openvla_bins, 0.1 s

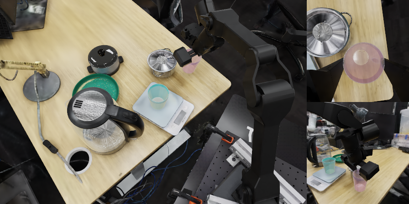R 151 -177 773, -17 19 97, 85 -47 24, 70. Camera 698, 0 -46 -89

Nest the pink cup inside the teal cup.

123 128 112 132 127 117 192
